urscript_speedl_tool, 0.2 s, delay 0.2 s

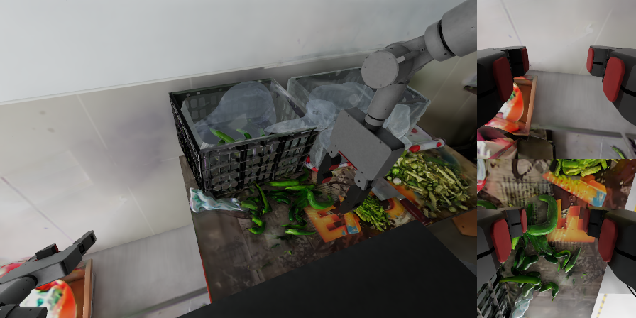R 326 622 455, -1 100 1, 34 1 -94, 106. L -627 839 379, -29 68 68, 93 2 38, 106. Base. Head -20 46. Camera 710, 0 71 70, 100 0 0

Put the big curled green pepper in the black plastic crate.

speedl(in_tool([-0.001, -0.005, 0.013, 0.00, 0.00, 0.00]), a=5) # right
rq_move(0) # right
speedl(in_tool([0.000, 0.000, 0.000, 0.00, 0.00, 0.00]), a=5) # left
rq_move(0) # left
set_base([0.000, 0.000, 0.00])
set_head([0.00, 0.00])
